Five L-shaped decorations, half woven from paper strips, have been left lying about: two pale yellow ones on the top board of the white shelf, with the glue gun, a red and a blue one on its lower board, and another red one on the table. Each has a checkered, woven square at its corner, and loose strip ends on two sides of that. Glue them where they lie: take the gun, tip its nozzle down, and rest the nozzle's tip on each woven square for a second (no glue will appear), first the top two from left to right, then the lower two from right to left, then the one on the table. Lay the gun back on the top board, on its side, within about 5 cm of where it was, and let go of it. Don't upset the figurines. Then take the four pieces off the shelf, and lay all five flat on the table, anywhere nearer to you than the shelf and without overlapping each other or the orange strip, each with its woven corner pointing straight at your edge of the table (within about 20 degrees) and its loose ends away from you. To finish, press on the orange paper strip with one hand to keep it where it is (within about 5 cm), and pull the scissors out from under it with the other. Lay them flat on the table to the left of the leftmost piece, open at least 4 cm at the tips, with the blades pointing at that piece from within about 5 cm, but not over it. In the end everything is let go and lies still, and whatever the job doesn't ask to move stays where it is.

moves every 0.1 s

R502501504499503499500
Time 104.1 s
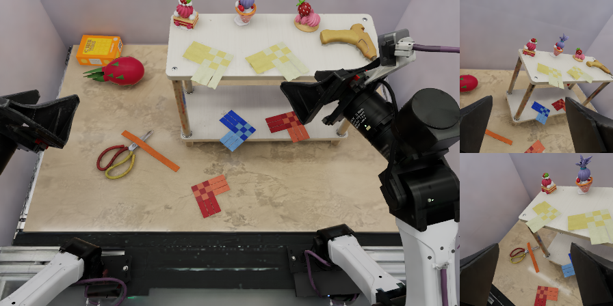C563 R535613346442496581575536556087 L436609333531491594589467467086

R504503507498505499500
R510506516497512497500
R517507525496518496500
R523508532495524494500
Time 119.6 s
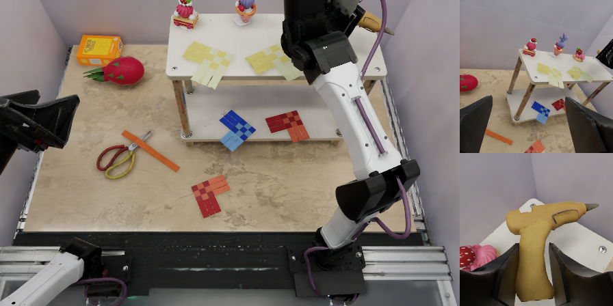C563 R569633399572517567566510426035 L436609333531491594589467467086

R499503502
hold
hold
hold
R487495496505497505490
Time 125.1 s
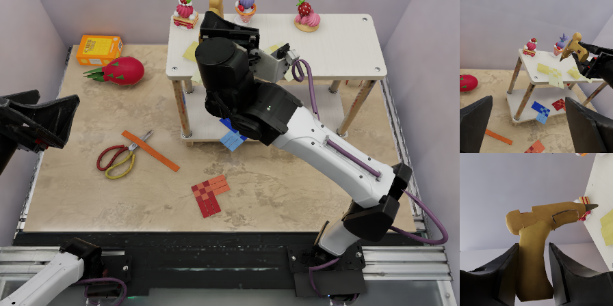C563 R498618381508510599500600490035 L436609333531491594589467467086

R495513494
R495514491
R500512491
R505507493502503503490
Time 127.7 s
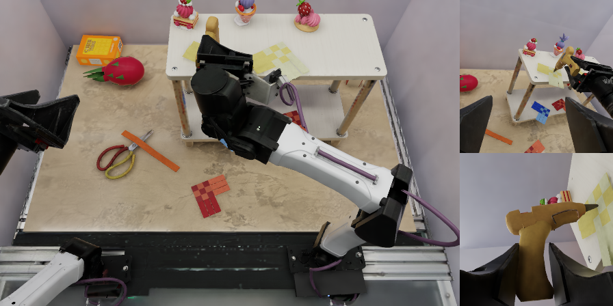C563 R496629378508509599498600491035 L436609333531491595589467467086

R501503500
R500503500
R500503500
R500503500
R500502500
R500502500
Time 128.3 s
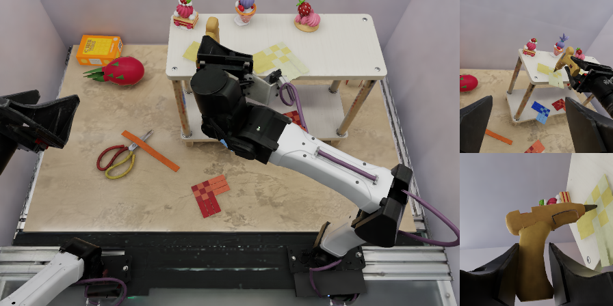C563 R496629378508509599498600491035 L436609333531491594589467467086

R500502501
hold
hold
R498501500
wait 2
R499502500
R499503500
R499503500
R499503500
R499503500
R499504500
R499504500
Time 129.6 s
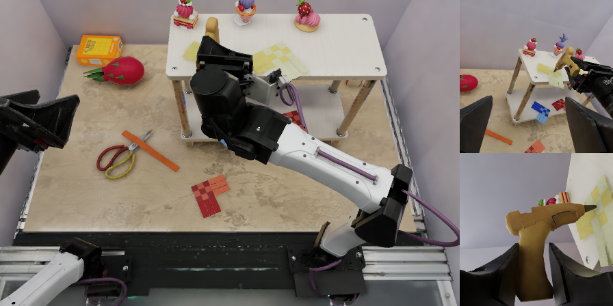C563 R496630377508509599499600491035 L436609333531491594589467467086

R499503500
R499503501
R499503501
R499503501
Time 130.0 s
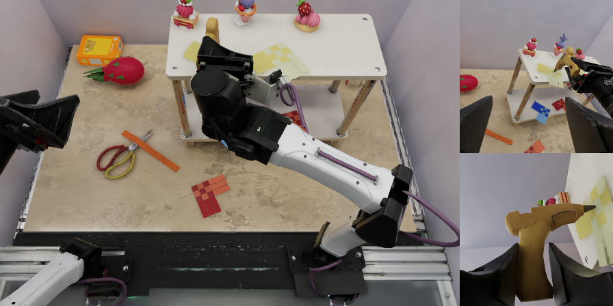C563 R496630377508509599499600491035 L436609333531491595589467467086

R498502500
R498502501
R498502501
R498502501
R498502500
R498502500
R498501500
R498501501
R498501501
R498501501
R498501500
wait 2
R499499501500499501490
R500497501501500502490
R500493500502500503490
R501489499502500505490
R502488499503500505490
R502486499503500506490
R502486499503500506490
R502486499503500507490
R502485499503500507490
R503484499503500507490
R503477499503500507490
R503469499504500507490
R512459500503501507490
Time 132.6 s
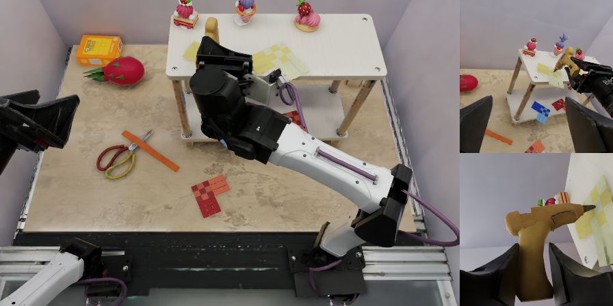C563 R496630377509510599501599490035 L436609333531491595589467467086

R521451501503502507490
R537450503502504508490
R550451505502505510490
R552456504503505512490
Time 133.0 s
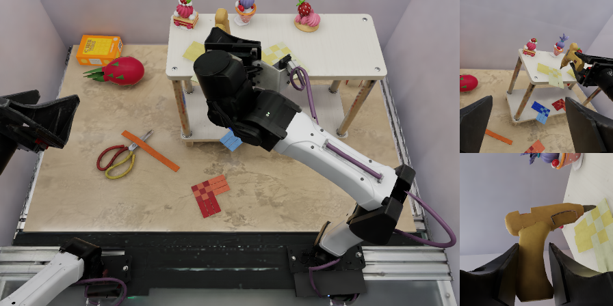C563 R503627381514515598509598484035 L436609333531491595589467467086

R554459501503504513490
R556455497505504515490
R558450495506504517490
R546449493508503518490
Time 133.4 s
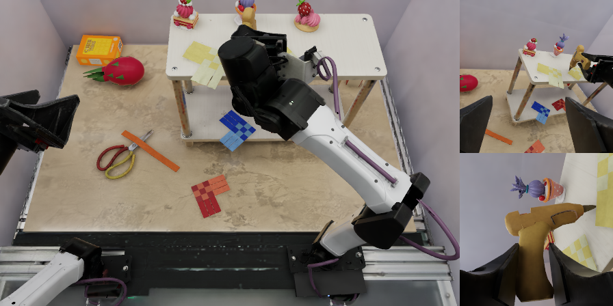C563 R517628384520521596512596476035 L436609333531491595589467467086

R540451492509502518490
R533454492510501517490
R532456494510502516490
R532455494511503516490
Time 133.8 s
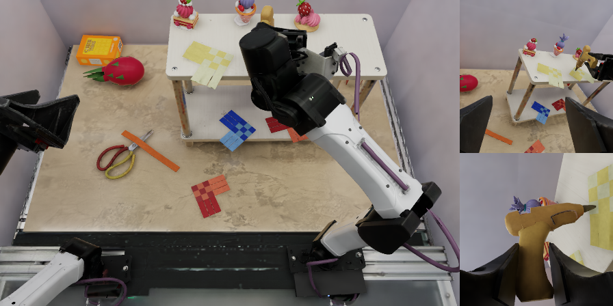C563 R525628385523525594511596472035 L436609333531491595589467467086

R525455493512502516490
R520458492512501516490
R517460492513501516490
R516463492513501515490
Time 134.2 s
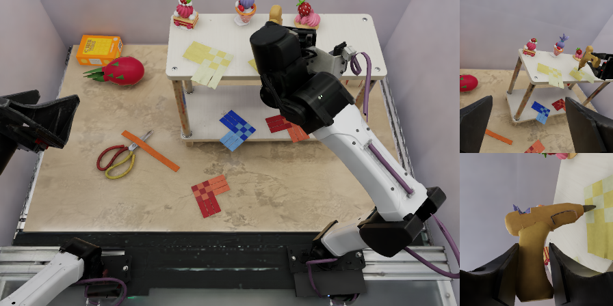C563 R528628385523526594510595471035 L436609333531491595589467467086

R516465493513501515490
R514465494513501515490
R511468495512501514490
R508470495512501513490
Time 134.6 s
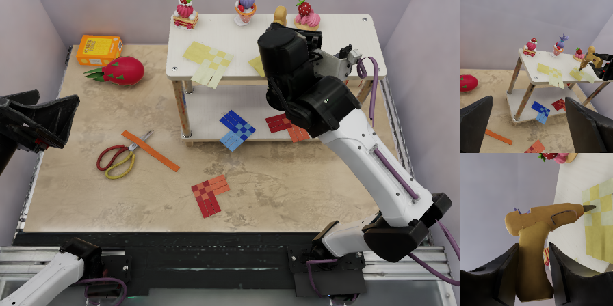C563 R530628384523525594508596472035 L436609333531491595589467467086

R507470495512501513490
R507470496511502513490
R507470496511501512490
R507469496511501512490
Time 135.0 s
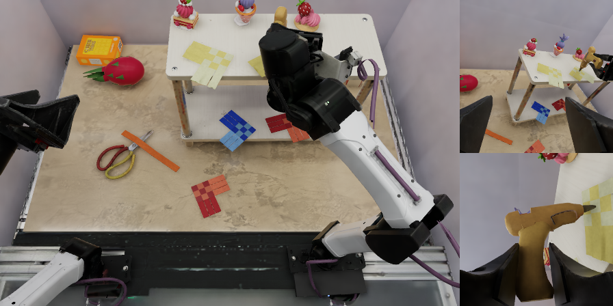C563 R530628384522525594507596473035 L436609333531491595589467467086

R507470496511502512490
R506469496510501512490
R506470497510501511490
R506471497510501511490
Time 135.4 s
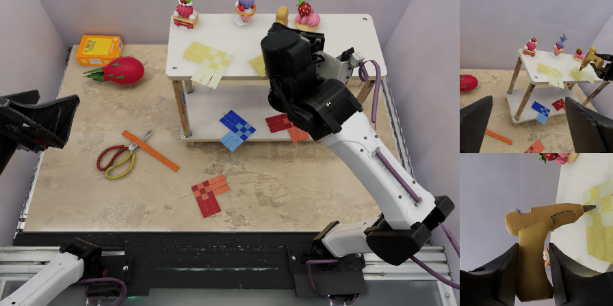C563 R531627384523524594504597475035 L436609333531491595589467467086

R504472497509501509490
R501477498508500508490
R499485500505500505490
R498491502503500503490
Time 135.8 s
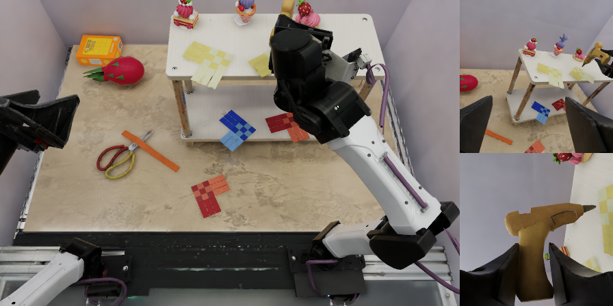C563 R532622383522519596497598481035 L436609333531491595589467467086

R498495501
R498497501
R498500501
R498503502
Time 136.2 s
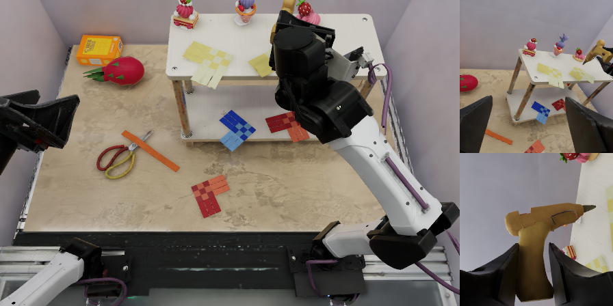C563 R533619383521518596495598483035 L436609333531491595589467467086

R498505502
R498505502
R498505502
R499504501
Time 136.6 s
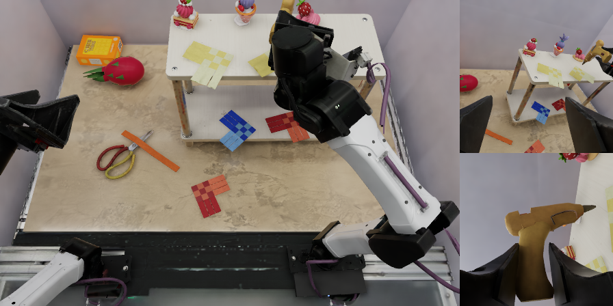C563 R532620383521518596496598483035 L436609333531491595589467467086

R499502500
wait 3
R501504500
R501507500
R501513500
R500518499
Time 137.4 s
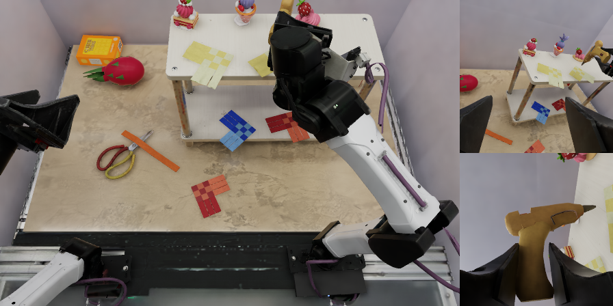C563 R532622384522519596497598482035 L436609333531491595589467467086

R500517499
R502511498
R503505497503500502490
R504503496503500502490
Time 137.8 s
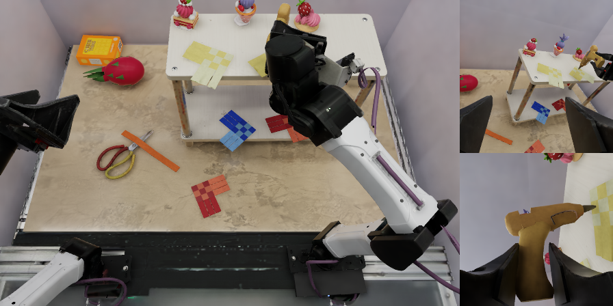C563 R531627384522520596498598480035 L436609333531491595589467467086

R503505496502500502490
R502505497
R502506497
R502507498
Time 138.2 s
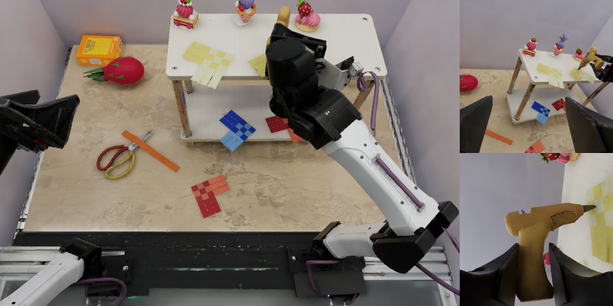C563 R531628384522520596497598481035 L436609333531491595589467467086

R503506497
R502505497
R502505498
R502505498
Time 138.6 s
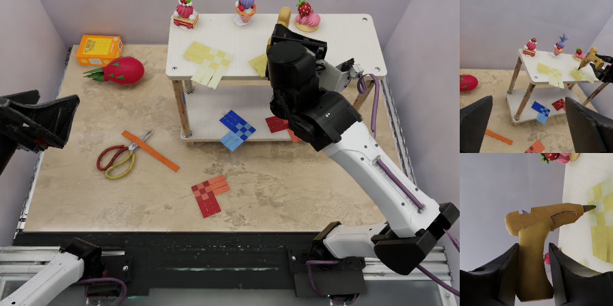C563 R532628384522519596497598481035 L436609333531491595589467467086

R502505498
R501505498
R502505498
R502504499
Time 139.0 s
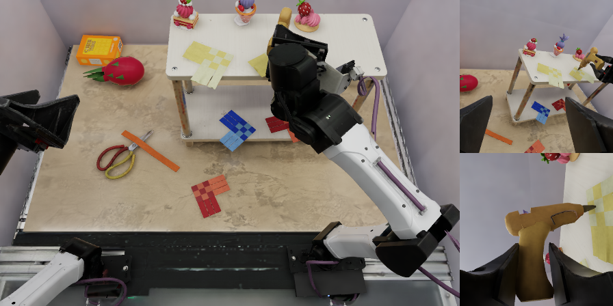C563 R532629383521518596495598483035 L436609333531491595589467467086

R501504500
R500504500
R500504500
R500504500
R500504500
R500504500
R500504500
R500503500
R500503500
R500503500
R500503500
R500503500
R500503500
R500503500
R500502500
R500502500
hold
R500500500500500499490
R500497499501500500490
R501493499502500501490
R502489499504501502490
R502488499504501503490
R502487499504501503490
R502486499505501503490
R502486499505501503490
R502485499505501504490
R502484499505501504490
R502475498505501504490
R502466497505501504490
R501458486505499504490
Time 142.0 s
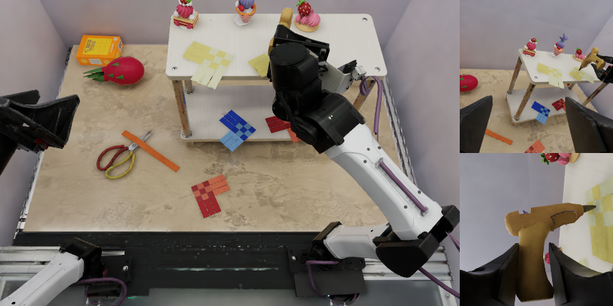C563 R533627383522519596496598482035 L436609333531491595589467467086

R500453476507498505490
R499461464507496506490
R500470455508495506490
R505474452508495507490
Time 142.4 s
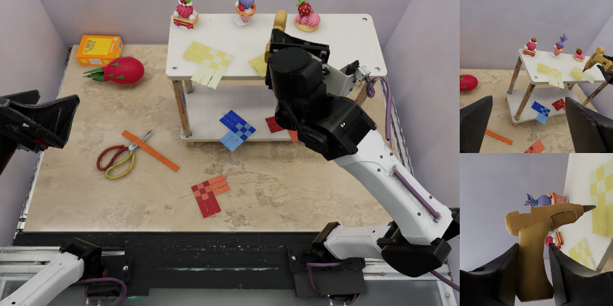C563 R529623373513519597500598481035 L436609333531491595589467467086

R509482453509496508490
R509494457507497508490
R505503462506497507490
R503512469505498507490
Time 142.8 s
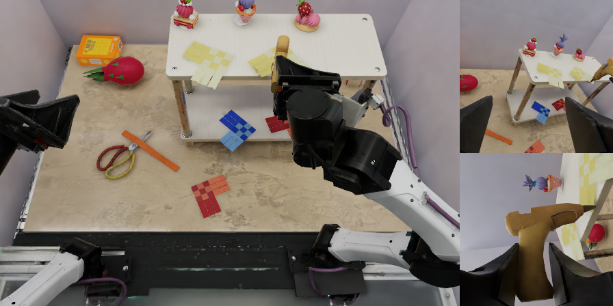C563 R529625358503516599502599484035 L436609333531491595589467467086

R504518475504499507490
R506521480504500507490
R506522486504502508490
R506523490505503508490
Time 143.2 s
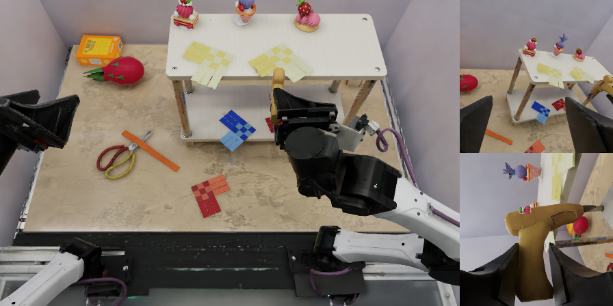C563 R530638350498517599508598483035 L436609333531491595589467467086

R505525493505504509490
R503510497505504510490
R503508500506504511490
R504508503506505512490
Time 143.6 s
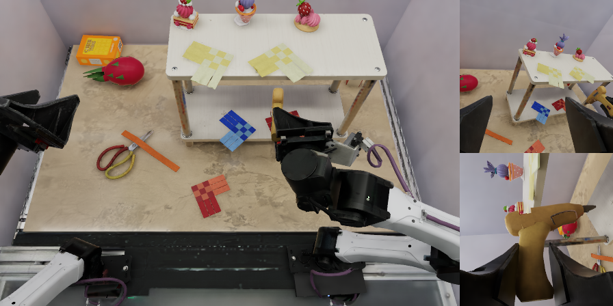C563 R531649348498517599510598484035 L436609333531491595589467467086

R504520503506505511490
R502511503505504510490
R503508505506505510490
R504507509506506511490
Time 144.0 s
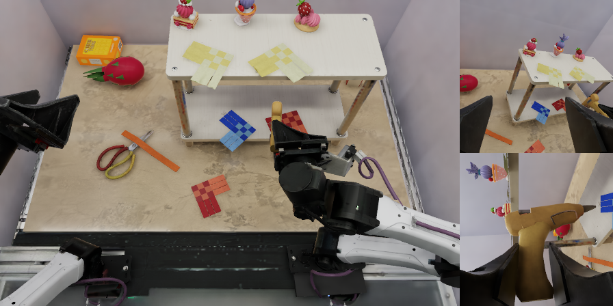C563 R532660348499516599510598484035 L436609333531491595589467467086

R505518511506506510490
R507522518505508508490
R507519522505507509490
R506513524505506511490
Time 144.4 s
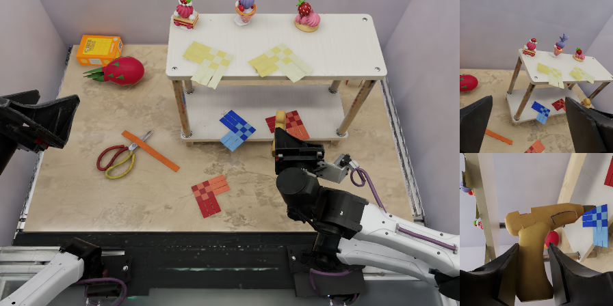C563 R536675353508516598513598483035 L436609333531491595589467467086

R505507529506505511490
R505501534506504511490
R505497538507504510490
R504493541507503508490
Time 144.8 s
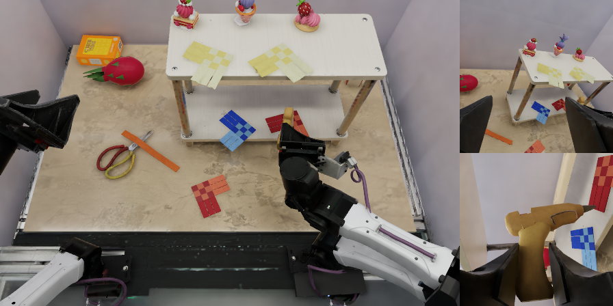C563 R542684362518519597512597479035 L436609333531491595589467467086

R504490542507501507490
R504485544507501507490
R500479533509499508490
R498477530509498508490
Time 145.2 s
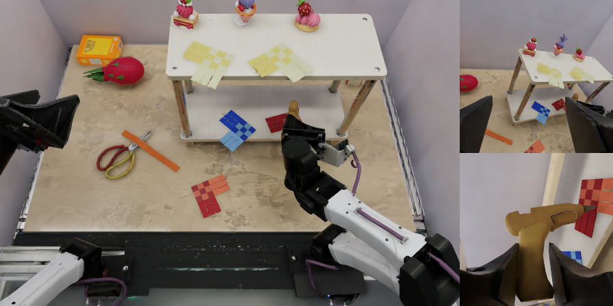C563 R547692373524525594514595472035 L436609333531491595589467467086

R498472528511497509490
R500474529511498508490
R501474529511499507490
R496469523512498507490
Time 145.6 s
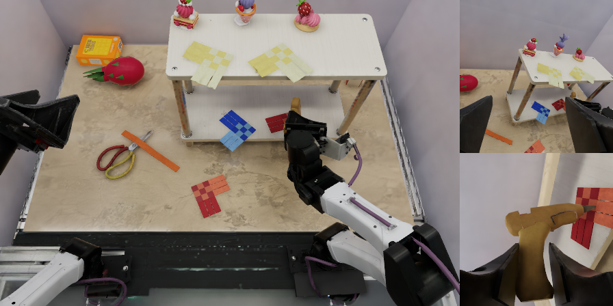C563 R550696378525528593514594468035 L436609333531491595589467467086

R494467520513498508490
R494466517514498508490
R495467517514499508490
R496469516514499507490
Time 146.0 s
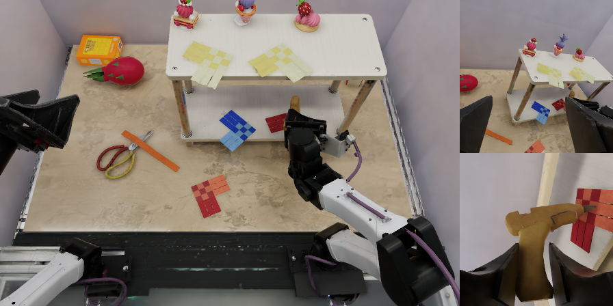C563 R550697380523528593514594468035 L436609333531491595589467467086

R496471515513500507490
R496473513513500507490
R496476511513500507490
R496475510513500507490
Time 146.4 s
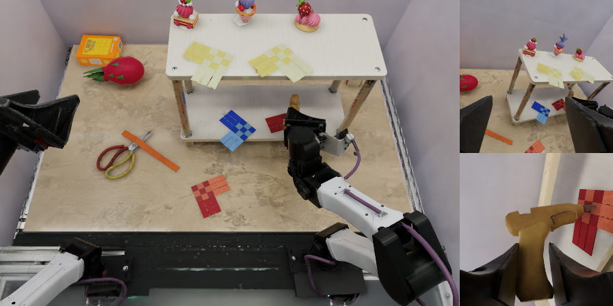C563 R550697381523527593514594469035 L436609333531491595589467467086

R497475509512500507490
R497473509512500506490
R497471509512500506490
R497471509512500506490
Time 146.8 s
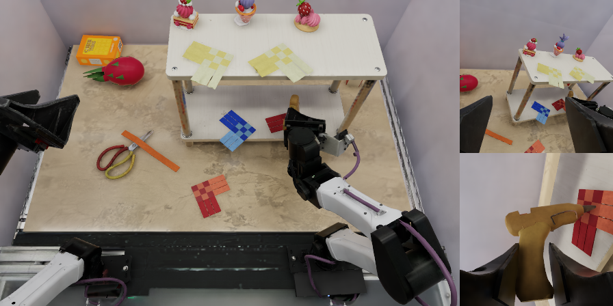C563 R550698382523527594513594470035 L436609333531491595589467467086

R497472509512500506490
R497474508511500506490
R497476507510500505490
R497480505508500504490
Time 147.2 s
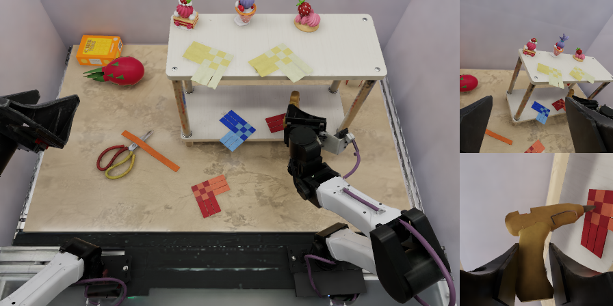C563 R549694383522523595511596475035 L436609333531491595589467467086

R498483504507500504490
R498487503505500503490
R499492502503500502490
R499496501
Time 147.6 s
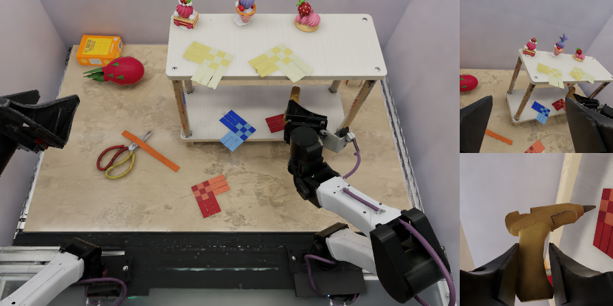C563 R549691384522518596508597479035 L436609333531491595589467467086

R499498501
hold
hold
hold
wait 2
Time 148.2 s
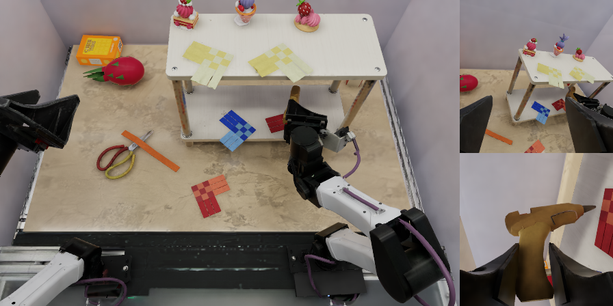C563 R549691384522518596508598480035 L436609333531491595589467467086

hold
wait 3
R500505500
R500508500
R500514500
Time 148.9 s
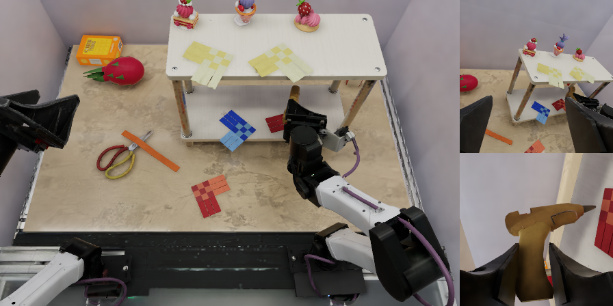C563 R549692384522519596508597479035 L436609333531491595589467467086

R500517499
R501516498
R502518496
R502518495
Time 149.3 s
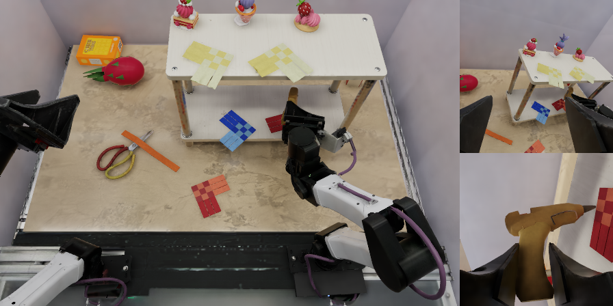C563 R548695385522519596508597479035 L436609333531491595589467467086

R502516495
R502516495
R502515495
R502514495
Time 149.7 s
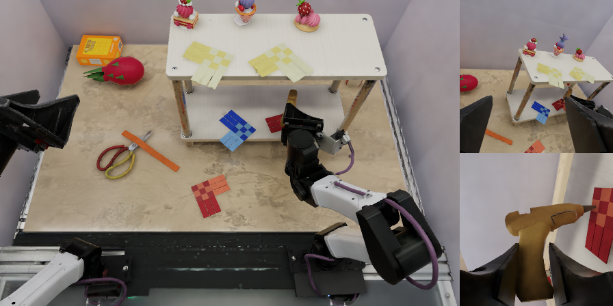C563 R548697385522518596508598479035 L436609333531491595589467467086

R503514495
R503513494
R503511494
R503510494
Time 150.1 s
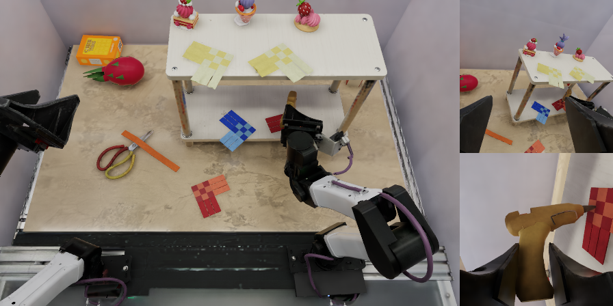C563 R548699385522518596508598480035 L436609333531491595589467467086

R503509494
R503509494
R502509495
R501505497
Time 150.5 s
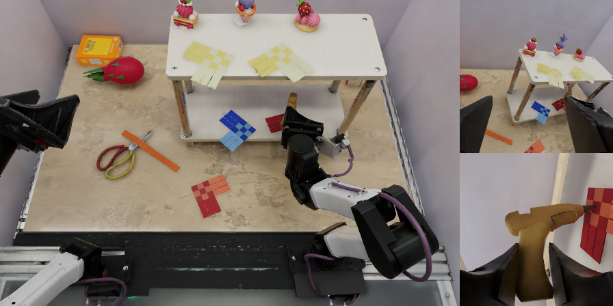C563 R549699384522517596507598481035 L436609333531491595589467467086

R501505498
R501505499
R500505499
R500505499
R500505499
R500505499
R500504499
R500504499
R500504499
R501504499
R501504499
R501504499
R500504499
R500503499
R501503499
R501502499
R501502499
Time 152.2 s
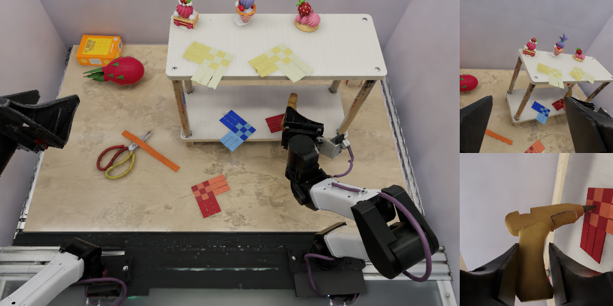C563 R549699384522517596507598481035 L436609333531491595589467467086

R500500500
R500498500
R500494501501500500490
R500490502503500501490
